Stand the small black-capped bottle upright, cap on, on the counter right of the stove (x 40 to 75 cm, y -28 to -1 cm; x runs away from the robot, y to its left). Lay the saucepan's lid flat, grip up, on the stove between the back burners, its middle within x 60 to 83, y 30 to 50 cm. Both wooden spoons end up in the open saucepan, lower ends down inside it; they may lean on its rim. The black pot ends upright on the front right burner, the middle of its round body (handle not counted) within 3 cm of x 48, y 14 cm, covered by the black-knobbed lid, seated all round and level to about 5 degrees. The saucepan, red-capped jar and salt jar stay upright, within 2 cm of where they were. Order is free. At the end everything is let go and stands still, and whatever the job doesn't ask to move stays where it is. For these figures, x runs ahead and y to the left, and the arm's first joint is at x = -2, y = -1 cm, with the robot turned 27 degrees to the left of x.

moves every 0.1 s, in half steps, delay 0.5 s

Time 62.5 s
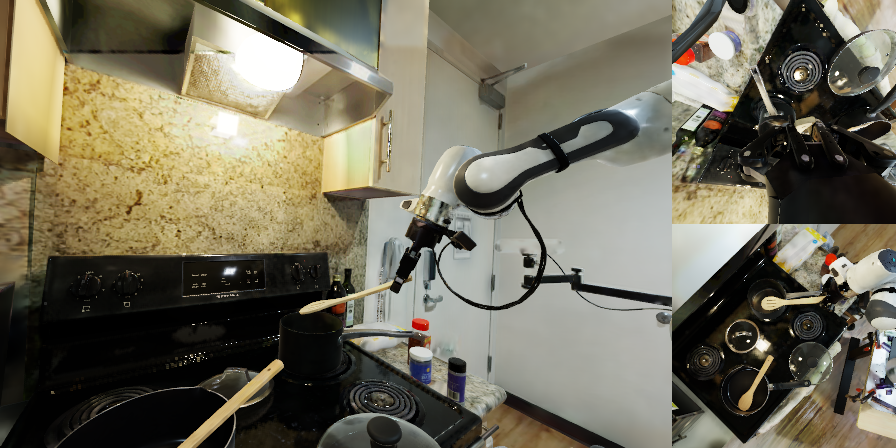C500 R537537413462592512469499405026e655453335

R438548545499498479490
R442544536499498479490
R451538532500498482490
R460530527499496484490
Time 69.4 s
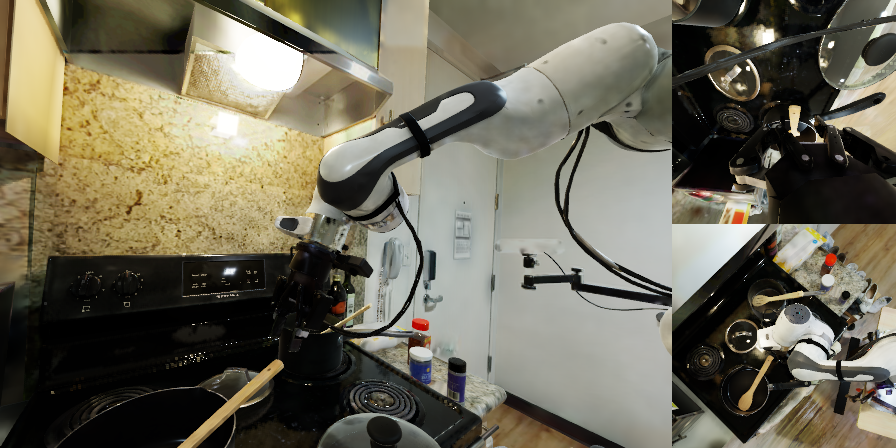C500 R480552365471594481568506427054e603456327

R487510498504498504500
R489506504504500504500
R490504506504502504500
R490502506504502504500
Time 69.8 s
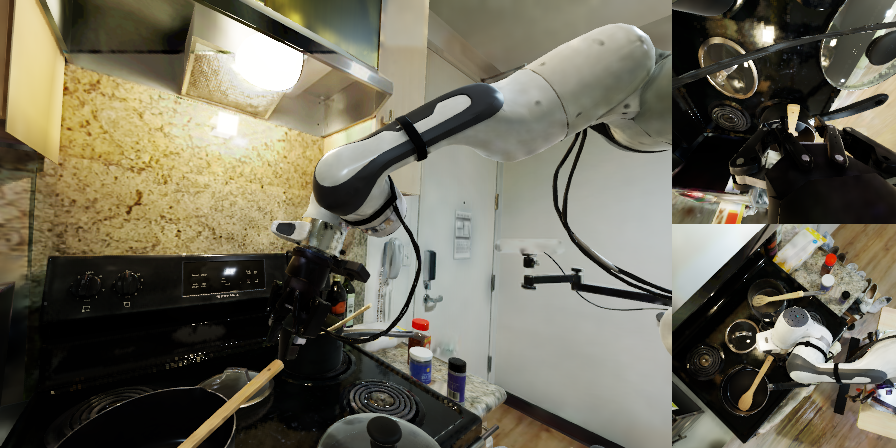C500 R479554363471594480570507429054e601457326

R491502505
R494502504
hold
hold
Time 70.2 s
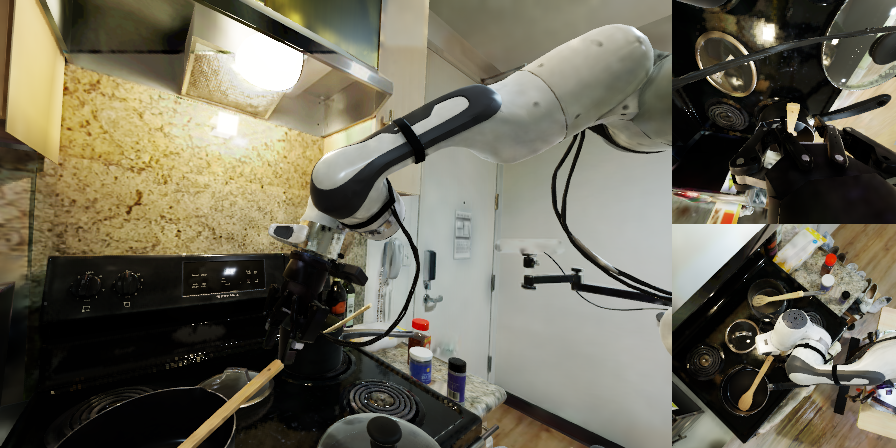C500 R478555362471594480571507430054e601457326

R502502496
R503502495
R504502496
R504500497
